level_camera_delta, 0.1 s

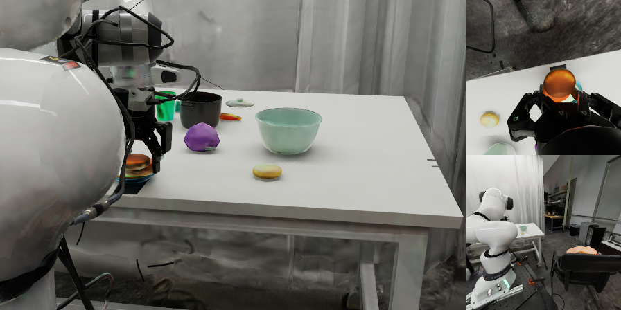R -187 404 1095, 1 100 0, -94 1 34, 68. Camera 442, 0 33 95, 100 0 0

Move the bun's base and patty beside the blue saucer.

R457500507500495500460
